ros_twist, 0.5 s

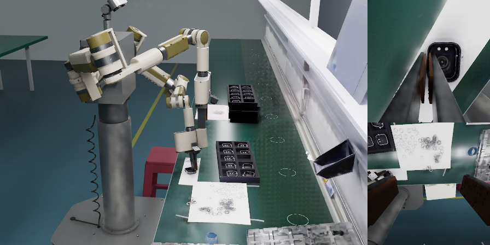R 436 -379 342, 2 -2 -100, -3 -100 2, 84. L 387 -110 21, 14 -24 -96, -86 -51 0, 3. Camera 516 -1839 869, -10 93 -34, 99 10 0

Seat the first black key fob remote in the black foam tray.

right_twist: {linear: {x: 0.000, y: 0.000, z: 0.000}, angular: {x: 0.00, y: 0.00, z: 0.00}}
right_gripper: {position: 0.084}
left_twist: {linear: {x: -0.005, y: 0.008, z: 0.030}, angular: {x: 0.00, y: 0.00, z: 0.00}}
left_gripper: {position: 0.000}
